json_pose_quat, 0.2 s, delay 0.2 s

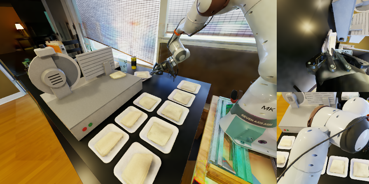R 624 -262 54, 68 53 -51, 42 29 86, 17. Camera 198 494 473, 50 -63 -59, -80 -60 -4
{"arm": {"position": [0.624, -0.262, 0.054], "rotation": [0.214, 0.392, 0.774, 0.449], "gripper": 0.017}}

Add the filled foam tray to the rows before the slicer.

{"arm": {"position": [0.625, -0.262, 0.049], "rotation": [0.212, 0.393, 0.771, 0.453], "gripper": 0.016}}
